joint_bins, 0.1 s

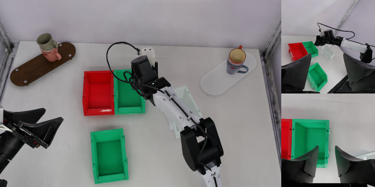R joints 31 125 105 -23 17 16, 514 -43 127, 76 12 -64, 15 -99 -1, 42. L joints -5 31 55 -16 26 -31, 204 203 413, 85 -51 14, -51 -72 47, 83. Camera -179 -64 1196, 51 2 -86, 5 -100 0

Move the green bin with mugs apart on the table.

128 128 127 129 128 128 129 128 128 128 128 128 128 255
